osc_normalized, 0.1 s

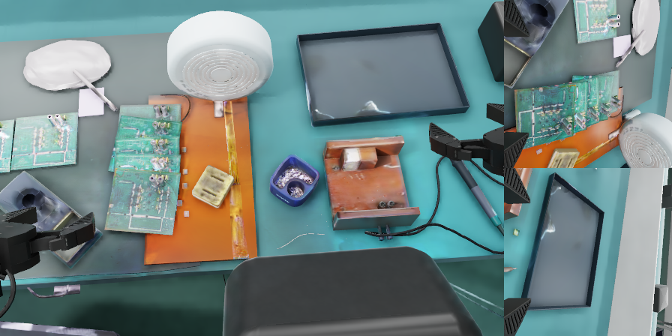R 484 -340 143, 78 22 -58, 28 -96 0, 108. L 366 336 105, 60 -34 -72, -25 -94 23, 108. Camera 30 53 911, 44 -3 -90, -8 -100 0

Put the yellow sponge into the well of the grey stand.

[0.000, 0.000, 0.000, 0.000, 0.000, 0.000, -1.00, 0.013, -0.028, -0.006, 0.001, 0.025, 0.043, -1.00]
